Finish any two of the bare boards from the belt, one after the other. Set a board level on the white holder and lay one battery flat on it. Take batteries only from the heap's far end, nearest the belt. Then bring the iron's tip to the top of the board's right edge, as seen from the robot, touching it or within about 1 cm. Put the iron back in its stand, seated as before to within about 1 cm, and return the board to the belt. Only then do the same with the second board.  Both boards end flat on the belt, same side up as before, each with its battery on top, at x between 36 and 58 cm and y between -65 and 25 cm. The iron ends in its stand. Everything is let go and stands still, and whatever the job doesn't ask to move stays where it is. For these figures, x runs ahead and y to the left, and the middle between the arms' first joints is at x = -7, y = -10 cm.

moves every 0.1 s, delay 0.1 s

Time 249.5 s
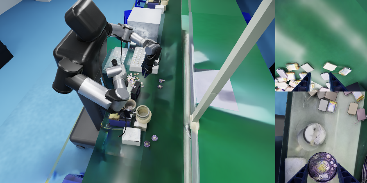C553 R469743441502594534600499496043e475663357 L515750478482598490551500414028e478670524

R496509501500496500490 L496501501
R497508502500496500490 L496502501500502500500
R497507501 L497502501500503500500
R497505501500498500490 L498501501e503495502
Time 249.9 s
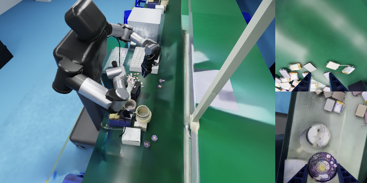C553 R468747441501594534600499500043e474664358 L514750479482598490547500412028e478669524

R497505501500497500490 L498501500e503494502
R498505501 L499501500500502500500
R497505501500498501490 L498501500
R498504501
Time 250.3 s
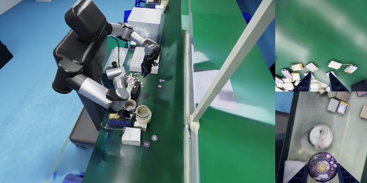C553 R467748442499594534600499504043e474665359 L514750479482598491546500411028e478668525

R499502500
hold
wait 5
R499505505 L500500498500498500506
R499509510 L500500497500495500506
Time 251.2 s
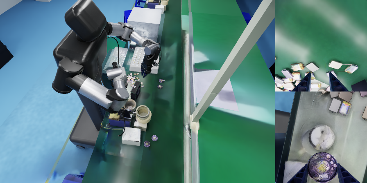C553 R467749443499594534600500504043e474666361 L513750479482598491547500412030e478668525

R499515517 L499500494500489500500
R499519521 L499500492500485500500
R499517517 L499500491500484500500
R500514511499499499490 L500500490500483500500
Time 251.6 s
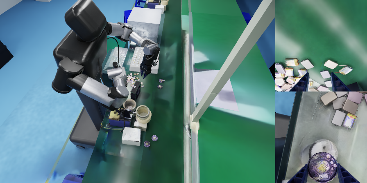C553 R466755449498594534600500504043e473669366 L513751477483598488561501421033e477669526

R501513505 L500501488499482500500
R500512503 L499501488499482499500
R501508500500501500509 L498501489500482499500
R501503500 L499500489499483500500
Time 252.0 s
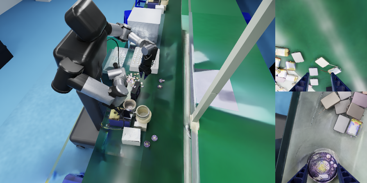C553 R466760451499594533600499505043e472672370 L512751473488598484582501443033e473671527

R501502500500500500514 L499500488499483500500
R500501500500500500513 L499501488500482500500
R500493500500501500511e498502497 L498501487499482500500
R503485499e500499496 L499501488499482499500
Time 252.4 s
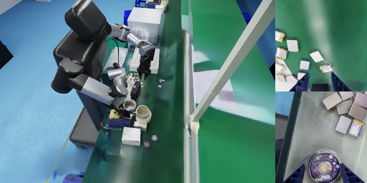C553 R465759451499594533600499505055e472671369 L512751468493598481594501467033e470673528

R502474493499506502485 L499502489500483499500
R501469485498511503484 L499502488499485500500
R502476489499508502491 L499501491499490500500
R502479485498509503500 L499501492500489500500e493511495
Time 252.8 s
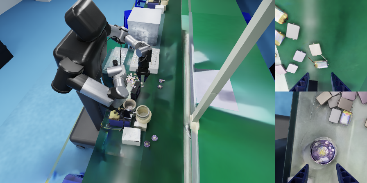C553 R466749447499595532600503495040e473669365 L512752465497598480599500488033e467676527

R503476477497514504500 L499502489500485500500e491513493
R504481483498511502500 L498502491499489500500
R503482483498511503500 L499505494499491500500
R504480475496515504500 L501509493500488500500
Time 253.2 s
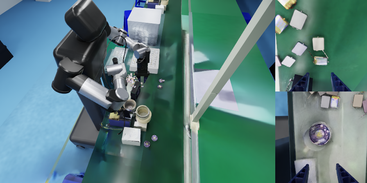C553 R466742439498596528597508477040e473666359 L511754462501598480600500506033e465680525

R505486483498510502500 L499506494500492500500
R503487485498509502500 L498510497
R503484477497514504500 L500516499
R506481473497517504500e495496480 L499517499
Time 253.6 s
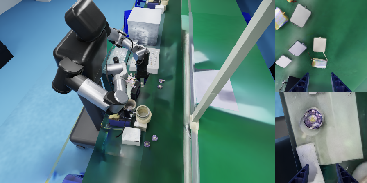C553 R467736430498597523590511459040e473664353 L511758461503598480599500512033e463682524

R505481473496517505500e494496480 L500514500
R503482473496517505500 L500508500500500500493
R505482473496518504500 L499503500500500500493
R504484473496518505500 L500501499500500500482
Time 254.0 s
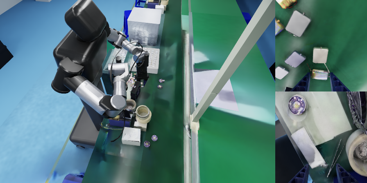C553 R468729418496598518576515436040e471661345 L511762461503598480599500512027e462683523

R505484473497517505500 L500501499500500500486
R504485473496517505500 L500492499500500500490
R504485474496518504500e496480481 L500484499500500500491
R504486475496518504500e496478481 L492476500500504500491
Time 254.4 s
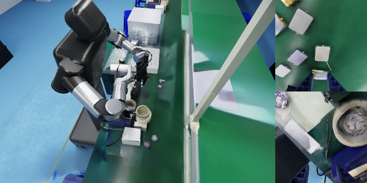C553 R469723407492599514555516418040e468656337 L511759461502598480599500512023e462682524

R504486475496518504500 L483472500500509500490
R503491485498510503500 L486482500500506500490
R503492485497510503500 L482491500500506499490e490501505
R502490479496516504500 L472493500500508500490e485501507
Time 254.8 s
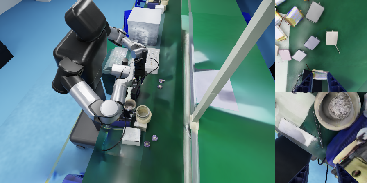C553 R469718400489599511538515409040e466649331 L504751461501598480600500502023e461680527

R504488475496518504500e491479482 L466493497500509501490
R502488475496518505500e490478483 L467494497500508500490
R503488475495518505500 L466496496500507500490
R502488476495518505500 L465497494500507500490
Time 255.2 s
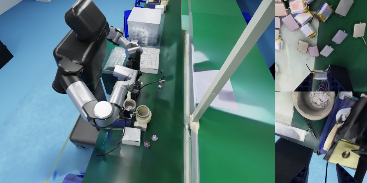C553 R470713389483598509512511401040e462643325 L491749459498598479600500491023e456680530

R502488476496518504500 L466497493500506500490
R502489477496518504500 L466497493500505501490
R501493486497511503500 L479498496500503501490
R501494488498509503500e495486494 L482498495500502500490e491505498
